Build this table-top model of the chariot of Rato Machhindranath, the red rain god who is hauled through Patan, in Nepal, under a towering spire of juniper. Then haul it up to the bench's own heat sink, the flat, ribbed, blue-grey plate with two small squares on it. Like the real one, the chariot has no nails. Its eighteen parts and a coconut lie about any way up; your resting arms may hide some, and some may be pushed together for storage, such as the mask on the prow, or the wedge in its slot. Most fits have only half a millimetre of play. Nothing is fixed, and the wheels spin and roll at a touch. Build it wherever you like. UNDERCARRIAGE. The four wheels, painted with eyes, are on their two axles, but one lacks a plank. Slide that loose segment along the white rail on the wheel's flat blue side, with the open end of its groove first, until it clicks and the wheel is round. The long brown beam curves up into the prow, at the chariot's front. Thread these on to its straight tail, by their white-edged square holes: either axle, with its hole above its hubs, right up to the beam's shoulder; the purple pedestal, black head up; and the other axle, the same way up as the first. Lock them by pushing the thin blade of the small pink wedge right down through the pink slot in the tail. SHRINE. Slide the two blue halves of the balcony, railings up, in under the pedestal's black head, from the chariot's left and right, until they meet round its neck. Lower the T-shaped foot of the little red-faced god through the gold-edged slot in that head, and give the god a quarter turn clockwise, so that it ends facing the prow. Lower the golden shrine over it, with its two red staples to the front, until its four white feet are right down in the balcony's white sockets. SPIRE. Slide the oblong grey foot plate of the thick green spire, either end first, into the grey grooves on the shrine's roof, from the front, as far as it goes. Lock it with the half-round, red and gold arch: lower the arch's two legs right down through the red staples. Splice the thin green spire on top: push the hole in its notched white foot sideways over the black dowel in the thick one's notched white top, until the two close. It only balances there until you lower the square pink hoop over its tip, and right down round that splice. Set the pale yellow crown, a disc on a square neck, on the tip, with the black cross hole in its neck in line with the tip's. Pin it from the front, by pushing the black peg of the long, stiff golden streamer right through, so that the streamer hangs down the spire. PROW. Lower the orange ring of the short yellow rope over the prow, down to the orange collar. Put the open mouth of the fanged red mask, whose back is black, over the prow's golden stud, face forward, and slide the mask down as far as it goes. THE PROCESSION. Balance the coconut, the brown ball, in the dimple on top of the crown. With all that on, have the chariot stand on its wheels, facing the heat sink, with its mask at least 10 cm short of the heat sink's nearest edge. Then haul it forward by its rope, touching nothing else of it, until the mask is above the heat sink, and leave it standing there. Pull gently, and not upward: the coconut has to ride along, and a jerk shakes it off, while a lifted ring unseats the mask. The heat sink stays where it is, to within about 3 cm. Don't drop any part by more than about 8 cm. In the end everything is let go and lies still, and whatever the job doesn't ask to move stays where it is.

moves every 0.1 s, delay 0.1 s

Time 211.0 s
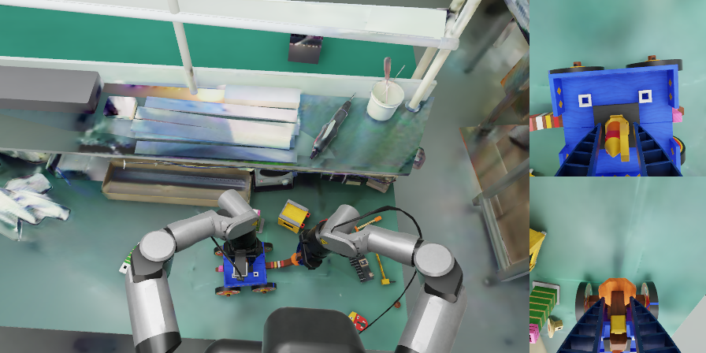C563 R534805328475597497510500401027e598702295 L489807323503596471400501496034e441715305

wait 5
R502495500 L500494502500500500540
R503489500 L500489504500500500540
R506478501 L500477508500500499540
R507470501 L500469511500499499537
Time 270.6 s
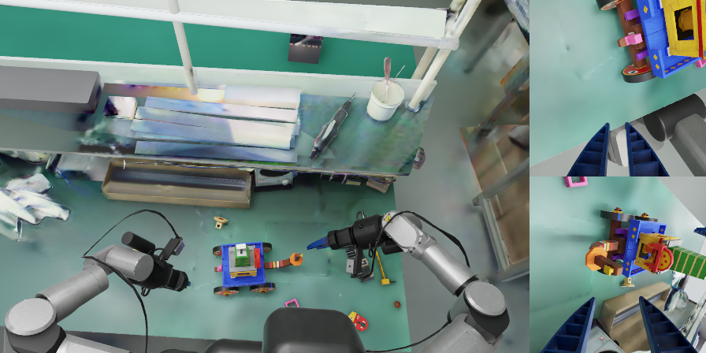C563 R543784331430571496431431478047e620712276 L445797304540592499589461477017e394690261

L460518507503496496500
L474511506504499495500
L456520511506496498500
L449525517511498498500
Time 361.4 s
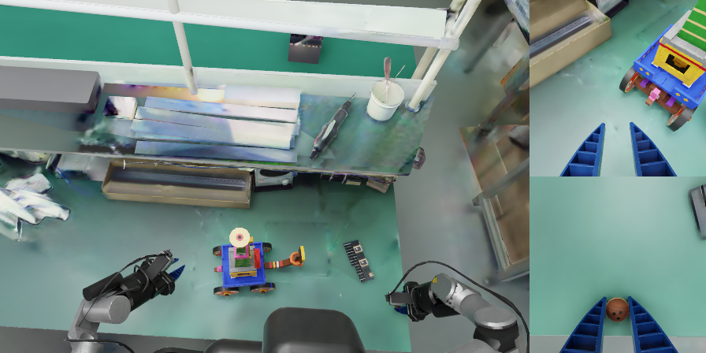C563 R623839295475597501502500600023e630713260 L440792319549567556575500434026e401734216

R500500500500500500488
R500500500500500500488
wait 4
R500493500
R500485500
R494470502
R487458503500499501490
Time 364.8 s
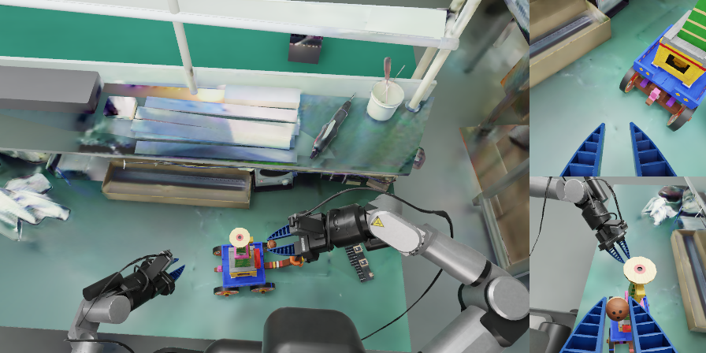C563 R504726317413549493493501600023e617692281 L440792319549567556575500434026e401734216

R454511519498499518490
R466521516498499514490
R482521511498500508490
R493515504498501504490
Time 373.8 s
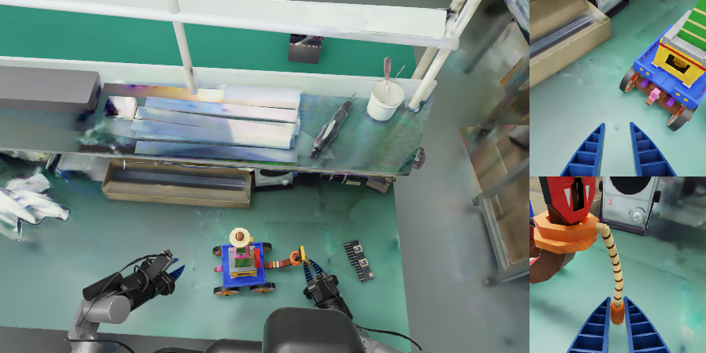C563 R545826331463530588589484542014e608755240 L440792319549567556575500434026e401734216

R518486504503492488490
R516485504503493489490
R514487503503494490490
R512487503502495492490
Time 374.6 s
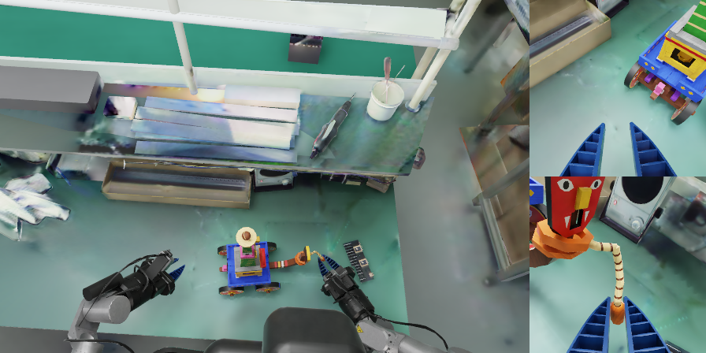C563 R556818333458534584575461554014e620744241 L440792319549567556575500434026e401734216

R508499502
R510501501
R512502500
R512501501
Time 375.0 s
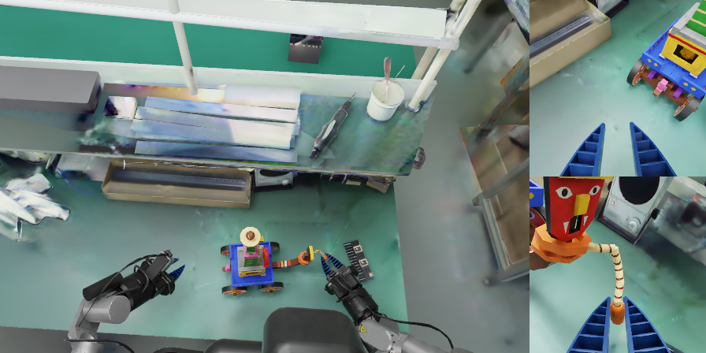C563 R559817333457534584574461554014e622742240 L440792319549567556575500434026e401734216

R513501502
R514500502
R516501502
R517500502
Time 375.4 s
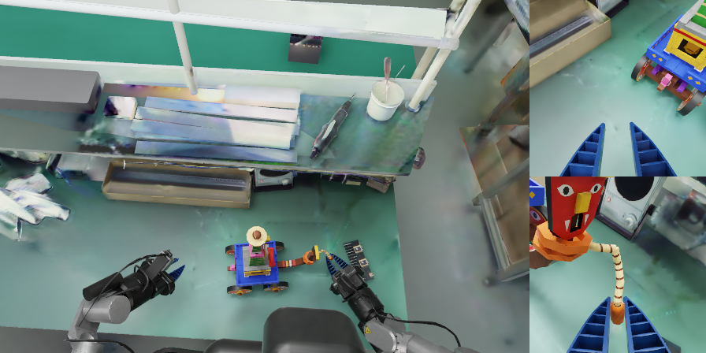C563 R564817333457534584574461554014e623740241 L440792319549567556575500434026e401734216

R518500502
R519500502
R520500503
R520500503
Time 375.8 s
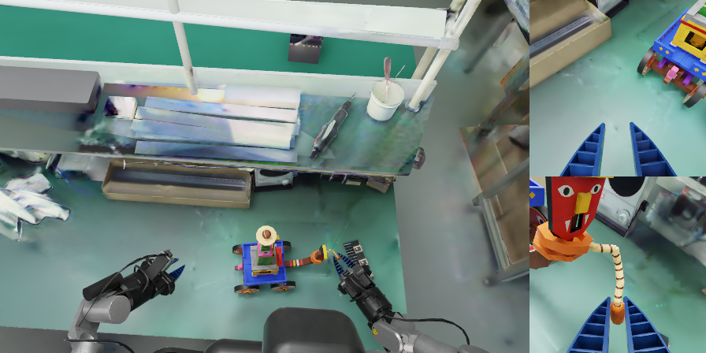C563 R570817334457534584574461554014e625738242 L440792319549567556575500434026e401734216

R519500503
R519501502
R519501502
R520500502
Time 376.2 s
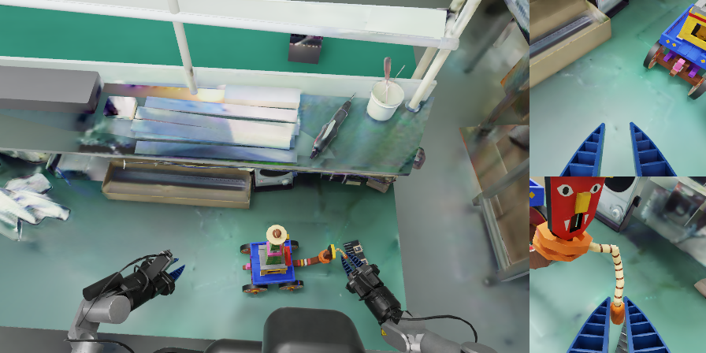C563 R578817334457534584574461554014e626735244 L440792319549567556575500434026e401734216

R520500503
R519500503
R519500502
R519500502
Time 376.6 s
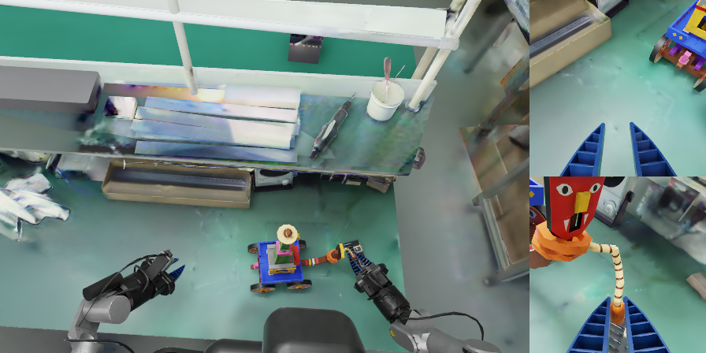C563 R584817335457534584574461554014e627733245 L440792319549567556575500434026e401734216

R520500502
R520499503
R520500503
R519500503
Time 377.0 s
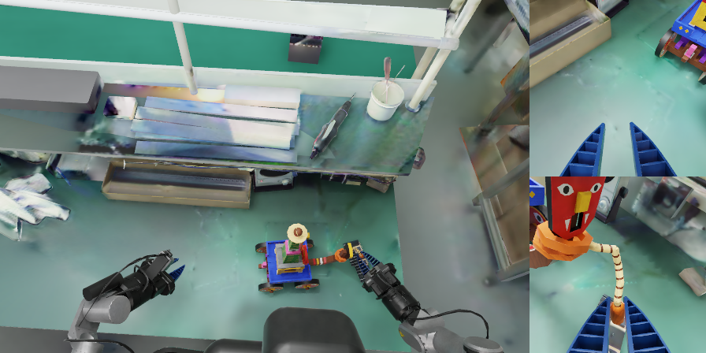C563 R591817336457534584574461554014e628732246 L440792319549567556575500434026e401734216

R519500502
R520499502
R520499502
R520500503
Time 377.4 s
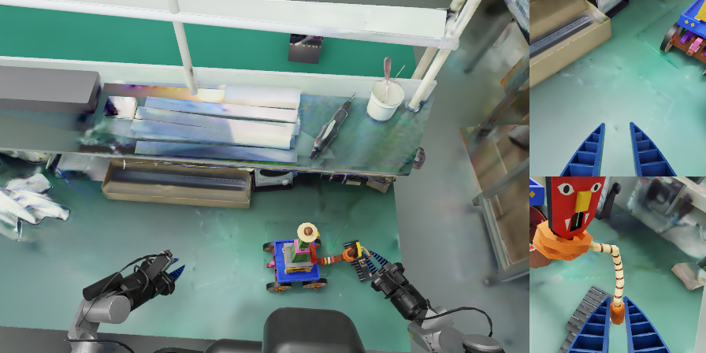C563 R598817336457534584574461554014e628731248 L440792319549567556575500434026e401734216

R519500503
R519500503
R517500502
R517500502
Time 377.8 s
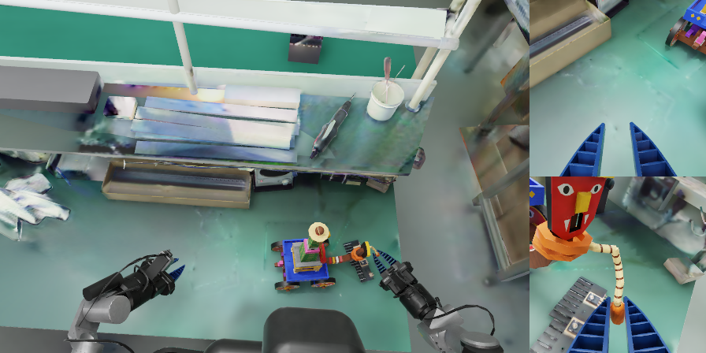C563 R605817337457534584574461554014e627731249 L440792319549567556575500434026e401734216

R516499502
R515499503
R513500503
R512500502
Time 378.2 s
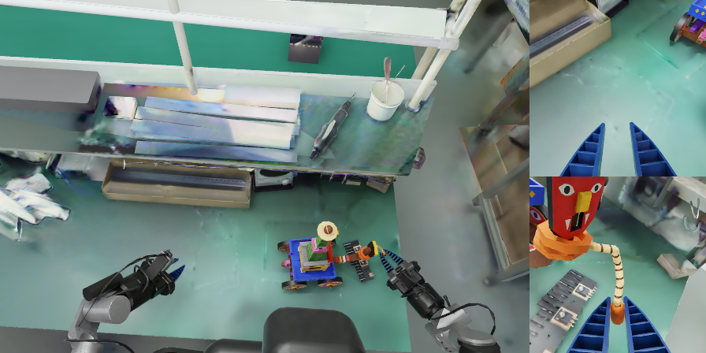C563 R612817338457534584574460554014e626733250 L440792319549567556575500434026e401734216

R510500502
R509500502
R506499502
R505499501
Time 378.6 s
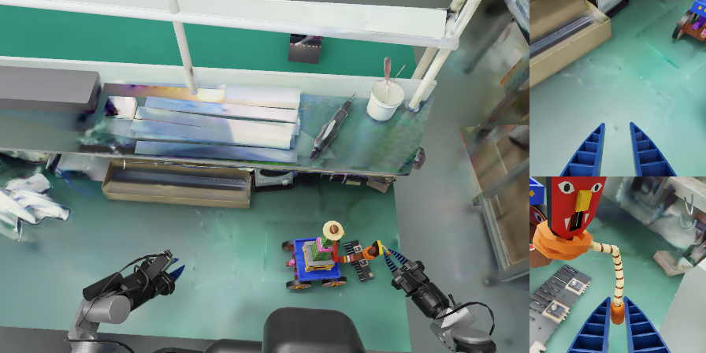C563 R615817338457534584574460554014e625734251 L440792319549567556575500434026e401734216

R503499501
R502500501
hold
hold
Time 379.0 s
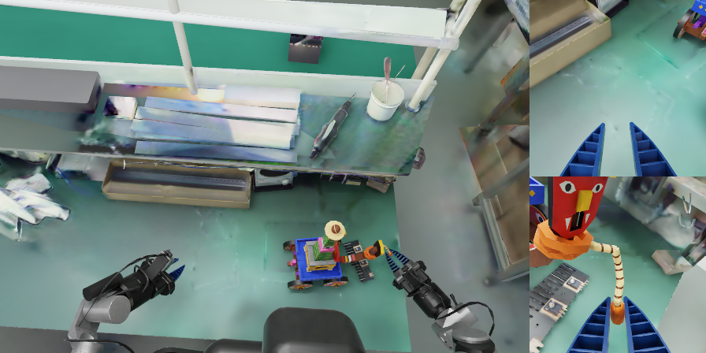C563 R616817338457534584574460554014e625734251 L440792319549567556575500434026e401734216

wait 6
R499503500500501502490
R498506499499503504490
R494512498498506508490
R492516497497508512490
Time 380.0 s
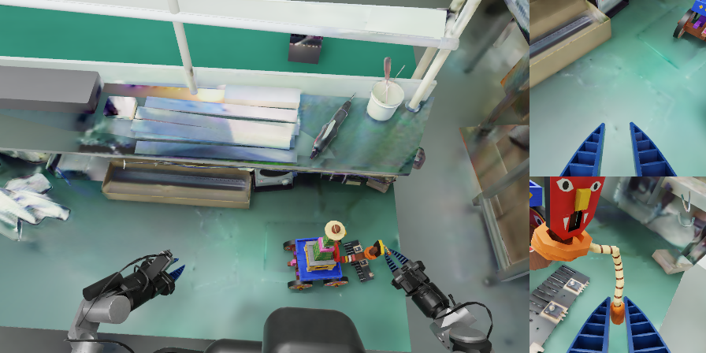C563 R615818338458533585577464552014e623736251 L440792319549567556575500434026e401734216

R486517496496509514490
R485516496497510514490
R482513496497509514490
R481511496498508513490
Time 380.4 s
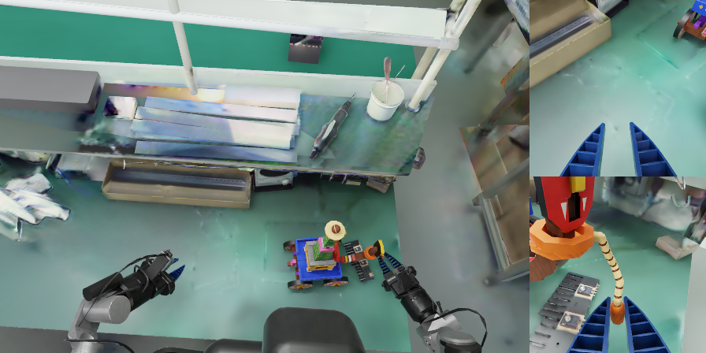C563 R610824337463530588589482543014e620742250 L440792319549567556575500434026e401734216

R487507498499506510490
R489505497499504507490
R496502499499502503490
R499501499
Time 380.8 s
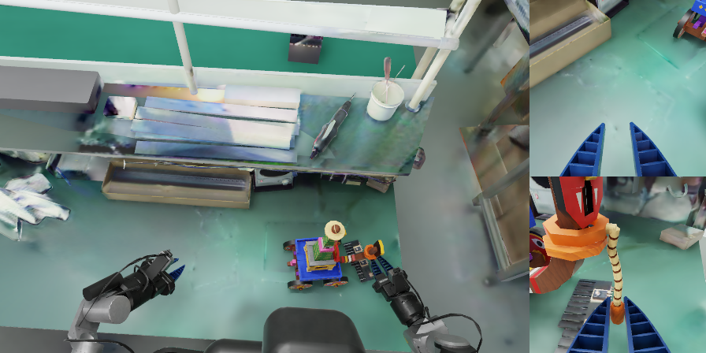C563 R604827336466527590593494537014e618745248 L440792319549567556575500434026e401734216

hold
hold
R500501500500500500522
R500501500500500500522
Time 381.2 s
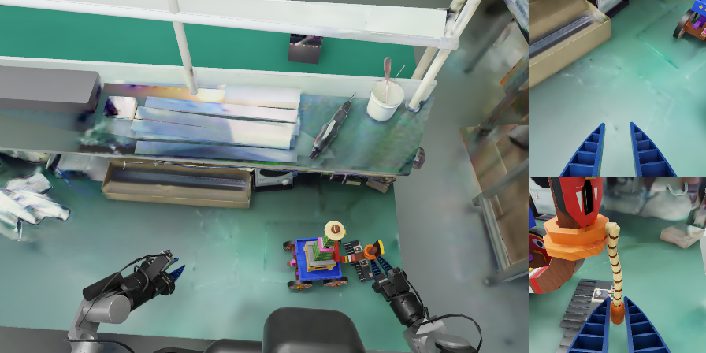C563 R605827336466527590593494536016e618745248 L440792319549567556575500434026e401734216

R500501500500500500517
hold
hold
hold
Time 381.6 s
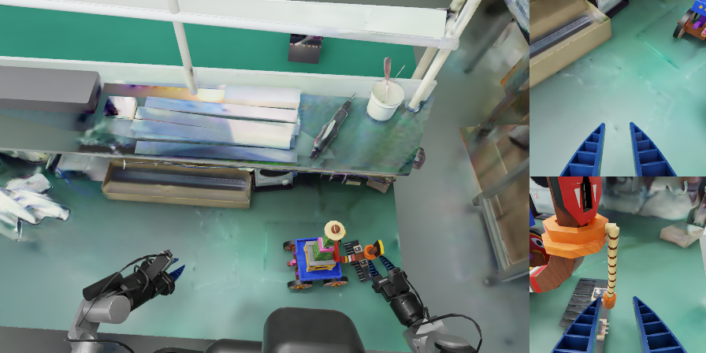C563 R605827336467527590593494536034e618745248 L440792319549567556575500434026e401734216

hold
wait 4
R502498494
R504496489
R504498490
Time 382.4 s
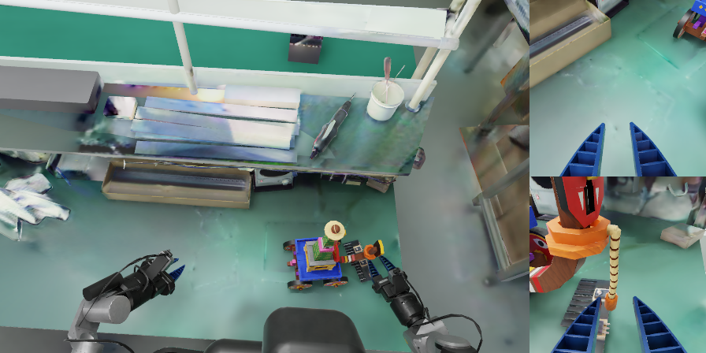C563 R605826335466527590593494537034e618744248 L440792319549567556575500434026e401734216

R505497491
R506494490
R508493488
R508493488
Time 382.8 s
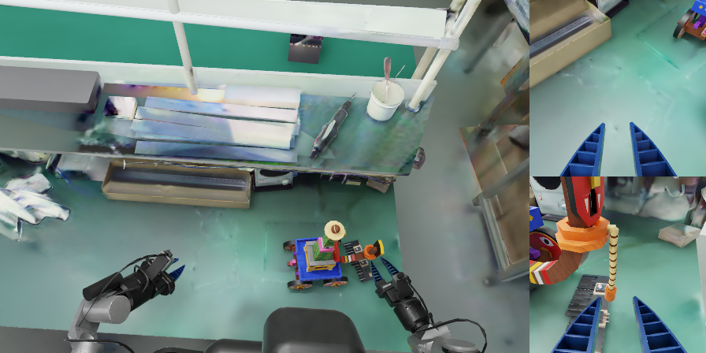C563 R607825331466527590593494537034e621742245 L440792319549567556575500434026e401734216

R508493488
R505496493
R506494495
R508491496
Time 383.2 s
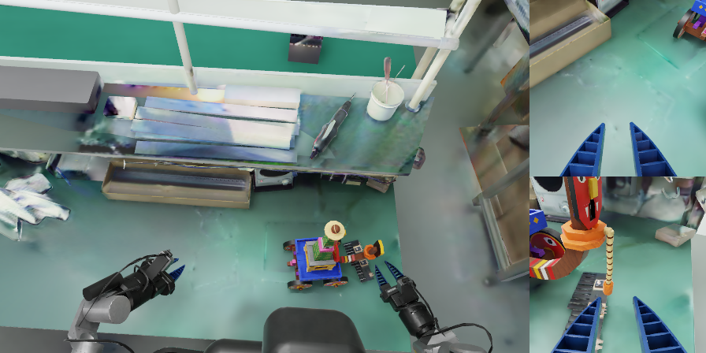C563 R609822328466527590593494537034e624739243 L440792319549567556575500434026e401734216

R511489495
R509489495
R509489494
R509489494
